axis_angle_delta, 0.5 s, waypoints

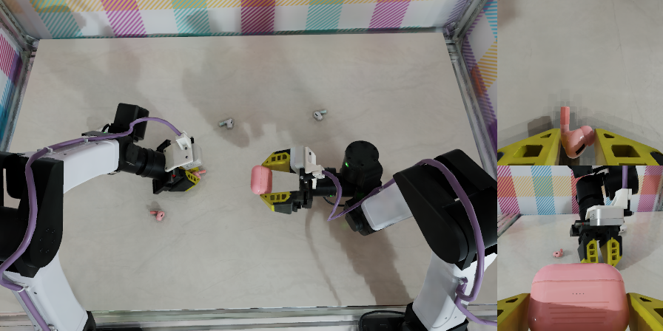R 289 -39 105, 9 99 -7, 100 -9 -1, 60. L 347 117 17, 6 -71 -70, -99 -13 5, 22. Camera -6 2 812, 42 -1 -91, -3 -100 -1

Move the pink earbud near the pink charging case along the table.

right position: 0.0 0.0 0.0; rotation: 0.81 -0.59 -0.07 0.1; gripper: 2.0
left position: 0.4 -0.8 -0.1; rotation: -0.77 -0.47 -0.43 4.6; gripper: 1.5
